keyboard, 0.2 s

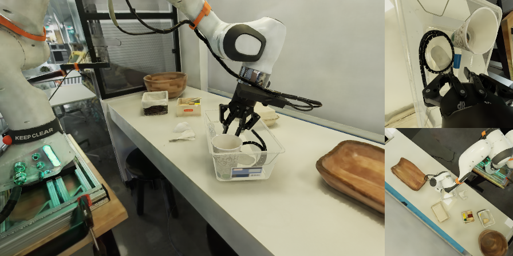R 113 315 573, -32 95 -5, -95 -32 -3, 40. Camera 406, -2 45 89, 100 6 0

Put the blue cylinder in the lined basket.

> a6 f9 s9 k5 e5 l2 x1
